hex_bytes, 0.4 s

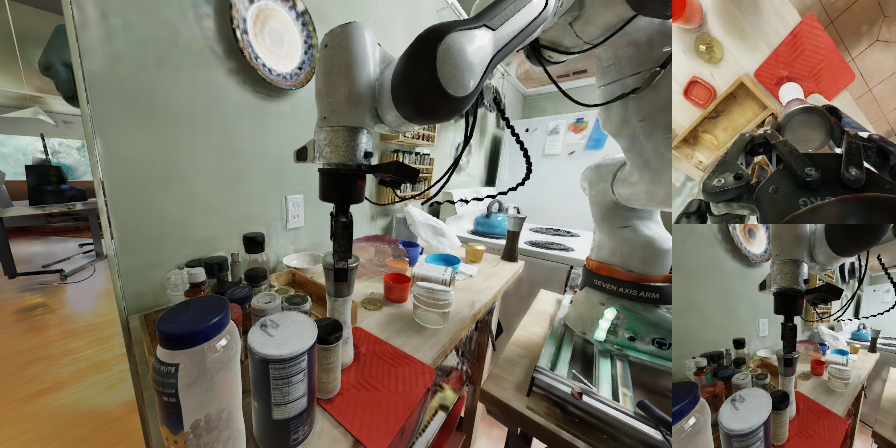R 10 157 377, -1 100 0, 2 0 -100, 65. Camera 333, 0 21 98, 100 -2 0

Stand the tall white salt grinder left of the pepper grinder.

7FD80766F800800800B5E
